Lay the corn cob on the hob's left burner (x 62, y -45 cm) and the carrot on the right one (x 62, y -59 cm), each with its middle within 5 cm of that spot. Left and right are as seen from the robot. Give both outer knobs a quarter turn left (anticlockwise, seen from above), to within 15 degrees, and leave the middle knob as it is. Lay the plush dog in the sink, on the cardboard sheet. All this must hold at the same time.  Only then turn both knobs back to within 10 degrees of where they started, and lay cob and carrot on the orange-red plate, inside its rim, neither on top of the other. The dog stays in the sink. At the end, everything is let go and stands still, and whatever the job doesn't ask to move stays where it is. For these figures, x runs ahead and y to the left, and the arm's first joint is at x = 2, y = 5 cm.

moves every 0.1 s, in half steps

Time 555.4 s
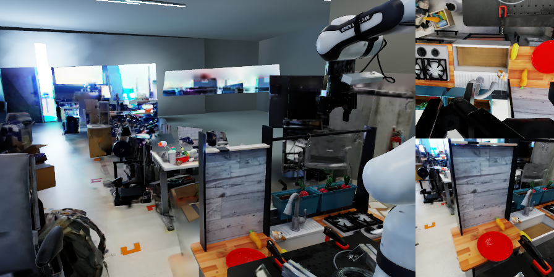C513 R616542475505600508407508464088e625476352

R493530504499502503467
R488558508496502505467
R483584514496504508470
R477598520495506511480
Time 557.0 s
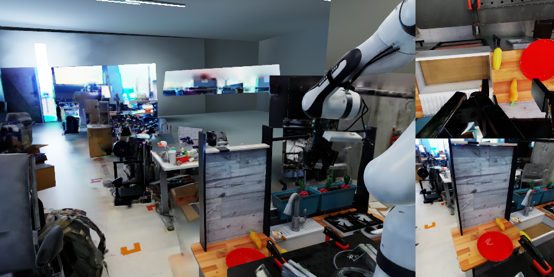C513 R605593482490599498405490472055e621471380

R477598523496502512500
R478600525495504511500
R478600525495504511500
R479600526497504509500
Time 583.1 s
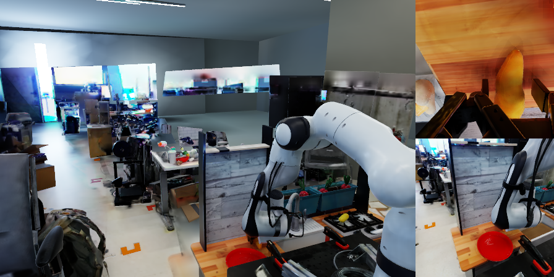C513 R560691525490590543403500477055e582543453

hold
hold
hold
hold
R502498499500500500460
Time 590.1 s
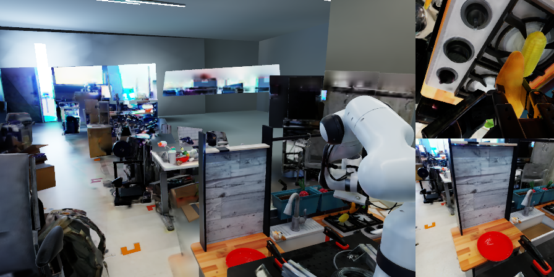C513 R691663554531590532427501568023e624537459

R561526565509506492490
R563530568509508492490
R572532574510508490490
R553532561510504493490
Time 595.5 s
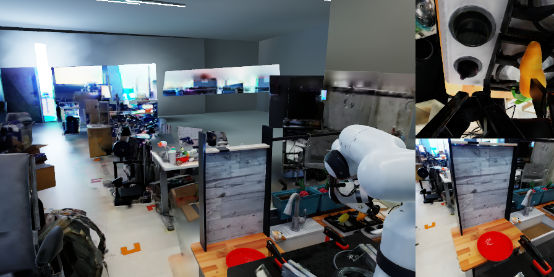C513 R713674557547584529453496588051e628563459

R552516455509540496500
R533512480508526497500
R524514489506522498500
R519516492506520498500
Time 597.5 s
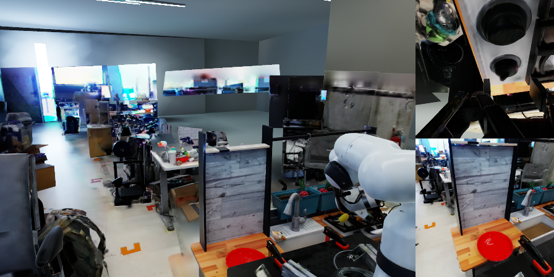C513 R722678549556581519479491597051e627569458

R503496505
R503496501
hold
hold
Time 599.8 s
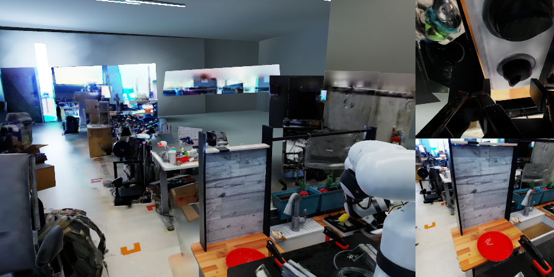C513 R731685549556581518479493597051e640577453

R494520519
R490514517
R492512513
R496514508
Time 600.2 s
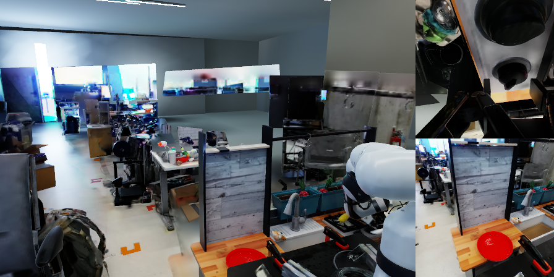C513 R730686550556581518479492598051e642579452

R497512507
R498506508
R497500509
R498494508
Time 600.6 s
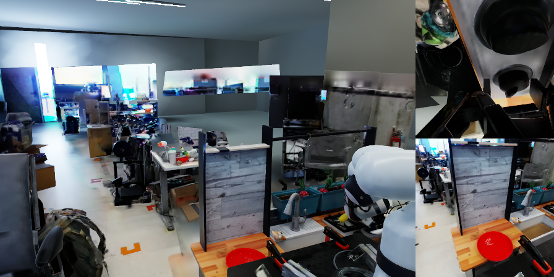C513 R729688550555581519479491597051e643582450

R500492507
R501494502
R503496498
R502498496
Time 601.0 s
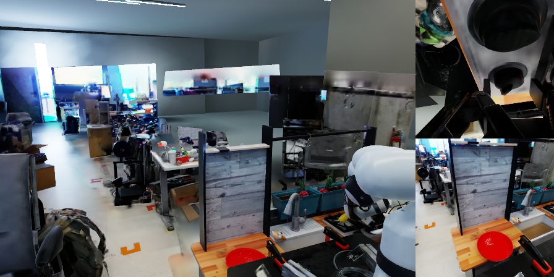C513 R729687551556581520479491597051e643582450

R502500496
R501500497
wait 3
R499500498500500500460
R499500498500500500460
R499500498500500500460
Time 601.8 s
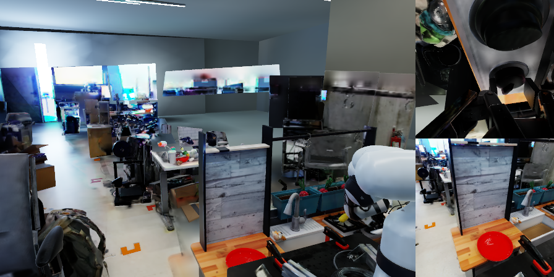C513 R730687551556581520479491597037e643582450

R499500498500500500463
R499500498500500500464
R499500498500500500464
R499500498500500500464
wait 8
Re497496502
R499500498498498501490e497496502
R499500498497494502490e497496502
R499502498495490503490e497496502
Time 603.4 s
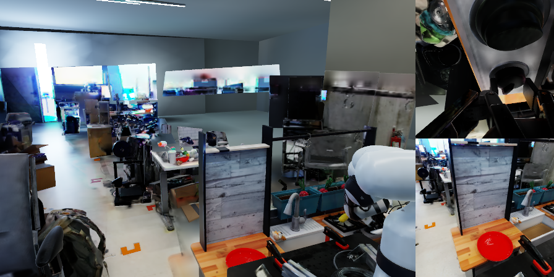C513 R730687551556581520479491597036e643582450

R499502498493484504490e497496502
R499502498490480507490e498496501
R498502497490476507490e498496501
R498504497487472506490e498498501
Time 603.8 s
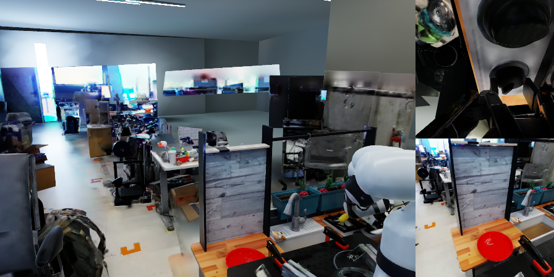C513 R730687551552583521471494595036e643582450

R498504497487468506490e498498501
R498506497487466506490e500498500
R498506497487464506490e500498500
R497506495487462506490e502498499
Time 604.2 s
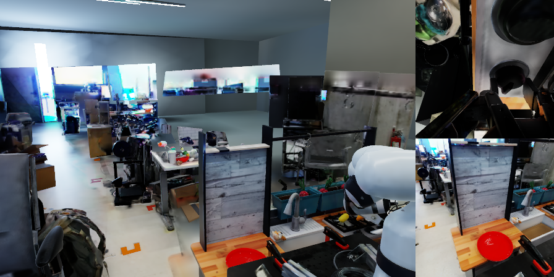C513 R730687552546585525457497590036e643582450

R497508495488460508490e503498501
R497508495490458507490e503498501
R497508495492458506490e503500501
R497508495493460504490e504500499
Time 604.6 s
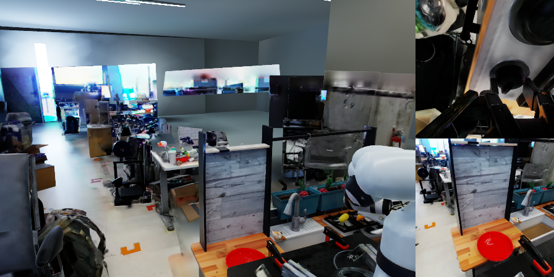C513 R730687552539587530441499581036e643582450

R497508495494460502490e504500499
R496508498494462502490e504500499
R496508498496462501490e504500499
R496508498497464499490e506500498
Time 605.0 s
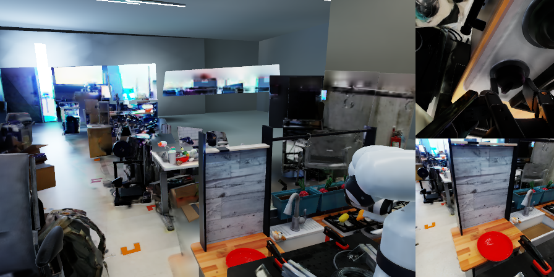C513 R729687552534587535428500570036e643582450

R496508498498468501490e506500498
R496508498498470501490e506500498
R496506498498474501490e506502498
R498506497498478501490e506502498
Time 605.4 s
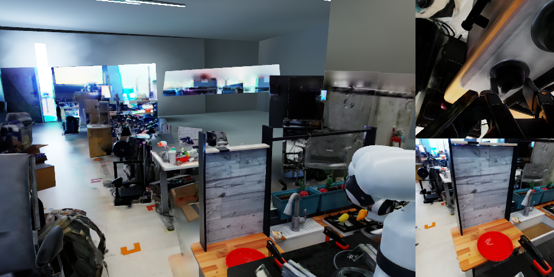C513 R729687552531587539421501561036e643581450

R498506497498484501490e505502497
R498508497498488501490e505502497
R498508497498492501490
R498506497498492501490
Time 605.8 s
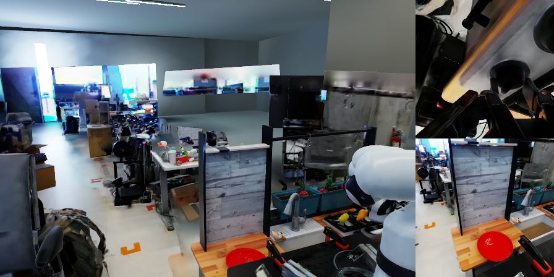C513 R729687552530587540419501558036e644581450

R498506497499494503490
R498506497
R498508497
R498508497
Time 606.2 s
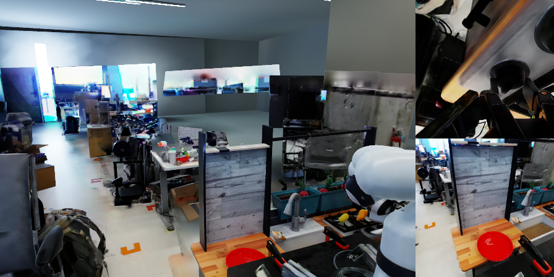C513 R729687552530587540418501557036e644581450

R498506497
R498506497
R498506497
R498506497
R498506497
R498506497
R498508497
R498506497499496503516
R498506497499496503516
R498506497499496503516
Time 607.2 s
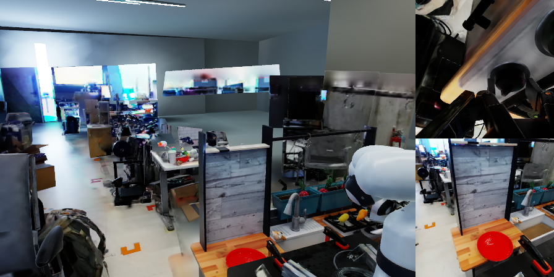C513 R729688552528587539417502556047e644581450

R500502500501498502509
R502496506
R501494509
R501492509
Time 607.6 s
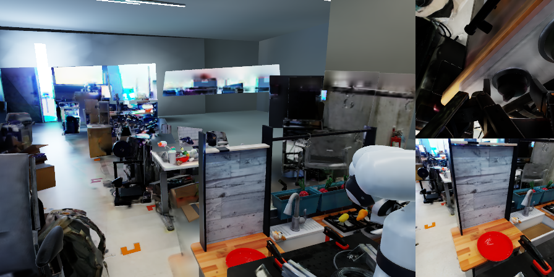C513 R729689551528588539417502555051e644581450

R501492509
R501494509
R502494506
R502496503
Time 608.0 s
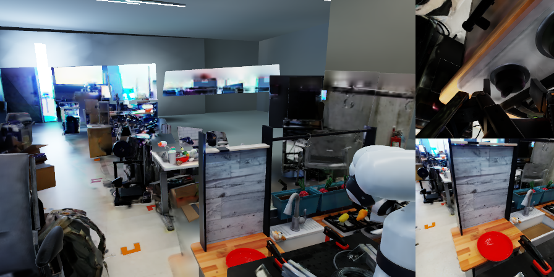C513 R729688552528587540417501555051e644581450

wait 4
Re500502500
R500500500500504500500e500502500
R502500499500508500500e500502500
R502500499498514501500e498502501
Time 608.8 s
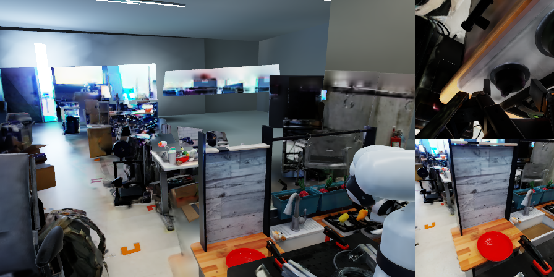C513 R729688552528587540418500557051e644581450

R501502497498518501500e498502501
R502502496497522499500e497502499
R502502496497526499500e497502499
R502502496497530499500e496502501
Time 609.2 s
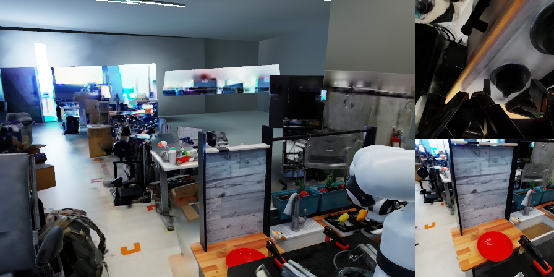C513 R729688552530588536424499565051e644581450

R502500496499534498500e496502501
R502502496499536498500e496500501
R501502494501536497500e494500502
R499502496502538496500e494500502
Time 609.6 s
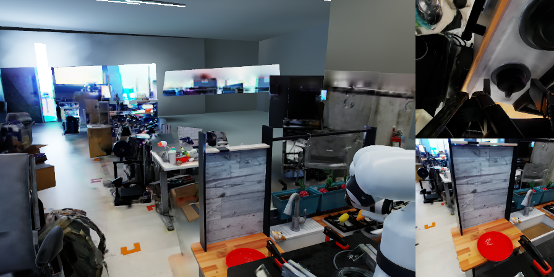C513 R729688551536588530436500577051e644582450

R502500496505538497500e492500503
R501500497505538494500e492500503
R501498497507538493500e492500503
R501498497509538492500e492500503
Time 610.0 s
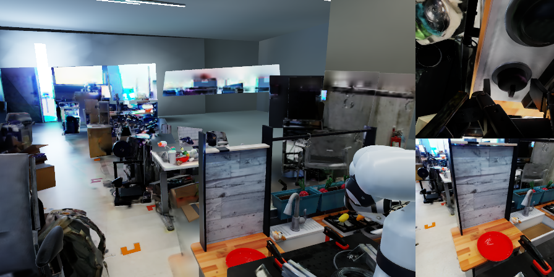C513 R730688551542587526451498587051e644582450

R499500498510536490500e492500503
R501500497510534490500e492500503
R499500496510532490500e492500503
R499500496510528490500e492500503
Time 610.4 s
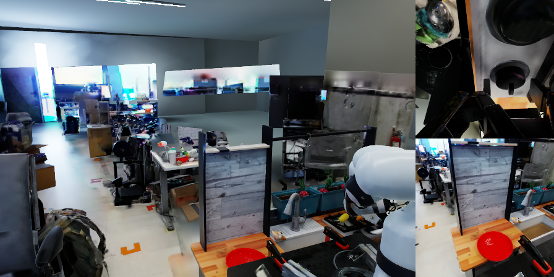C513 R730687551549584523466495594051e644582450

R499502496509526492500e492500503
R499502496509522492500e492500503
R499502496507520493500e492500503
R499502496505514494500e492498503
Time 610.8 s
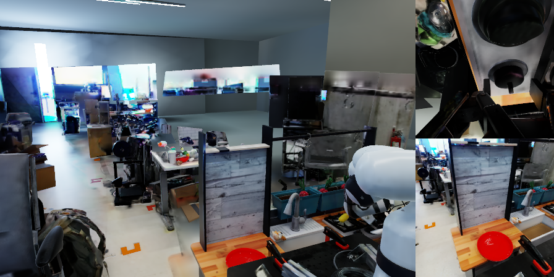C513 R730687551553582521476491597051e644582450

R499504496503510493500e492498503
R498504494501506494500e492498503
R497504495501504494500
R497504495
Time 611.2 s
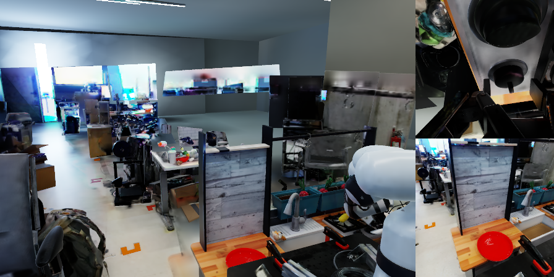C513 R730687551554581520479490597051e643582450

R497504495
R498504494
R501502494
R502500496
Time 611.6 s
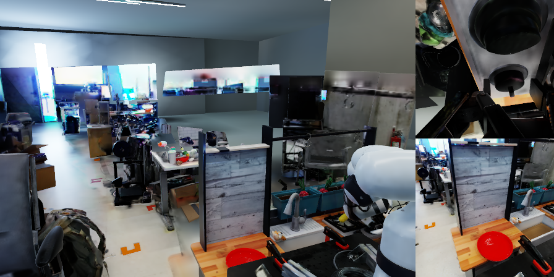C513 R729688551555581520479490597051e643582451

R506496498
R504496499
R503496501
hold
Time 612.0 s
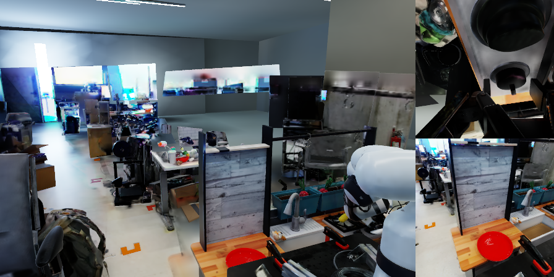C513 R730687551556580520479490597051e642581451

hold
hold
R500500500500500500460
R500500500500500500460
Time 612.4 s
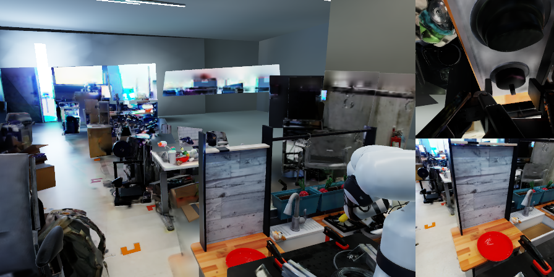C513 R730687551556580520479490597043e642581451

R500500500500500500460
R500500500500500500462
R500500500498500501464
R500500500498500501464
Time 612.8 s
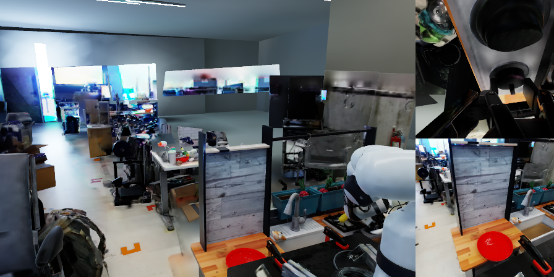C513 R729687551556580520479490597036e642581451

R500500500498500501464
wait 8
Re502500499
R500500500498498501490e502500499
R500502500495494503490e502500499
R499502498493490504490e503500498
R499502498492486506490e503500498
R499502498490482507490e503500498
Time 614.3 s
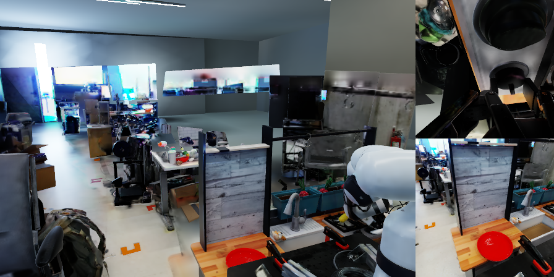C513 R729687551555581521475492596036e642581451

R499504498488478508490e503500498
R501504497487474509490e505502497
R499506498487470509490e505502497
R498506497487468509490e505502497
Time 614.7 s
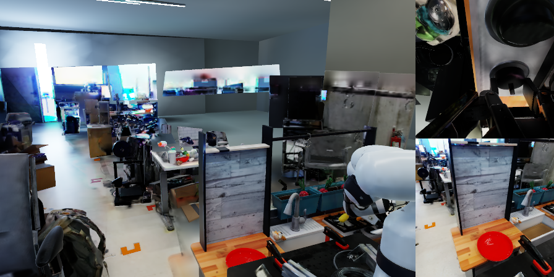C513 R729687551550584523463496593036e643581451

R498506497488466508490e505502497
R498508497488464508490e506502498
R498508497488462508490e508502497
R498508497490462507490e508502497
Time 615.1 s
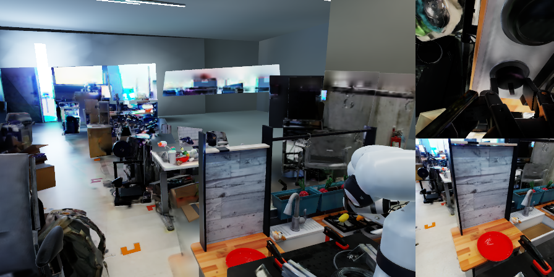C513 R729687552543586527448499586036e643581451

R498508497493460507490e508502497
R498508497495460506490e508502497
R498508497495462506490e509502496
R498508497495464503490e509502496
